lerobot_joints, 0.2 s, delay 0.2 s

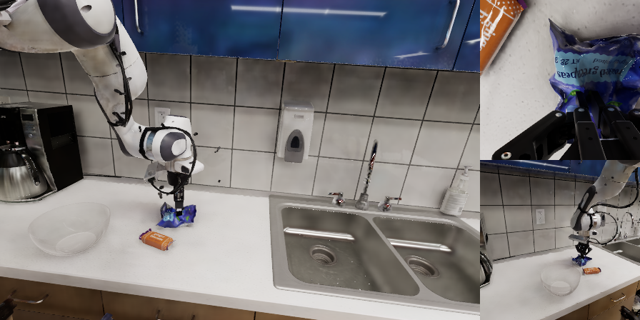R joints -3 47 -5 -98 7 145 54, 656 -96 47, 0 0 -100, 93 35 0, 11. Camera -72 -358 499, 95 7 -31, 9 -99 6
{"j1.pos": -3.2, "j2.pos": 47.2, "j3.pos": -5.4, "j4.pos": -97.8, "j5.pos": 7.4, "j6.pos": 144.8, "j7.pos": 54.4, "grip.pos": 12}

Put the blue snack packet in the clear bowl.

{"j1.pos": -2.4, "j2.pos": 43.7, "j3.pos": -6.2, "j4.pos": -99.5, "j5.pos": 7.0, "j6.pos": 143.1, "j7.pos": 54.7, "grip.pos": 0}
